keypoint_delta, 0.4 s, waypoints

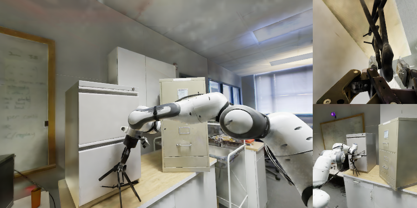R -204 297 693, -41 91 -10, 21 -1 -98, 32. Camera 682, 0 -5 100, 100 4 0

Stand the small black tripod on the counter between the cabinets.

R503476506505499469492500532
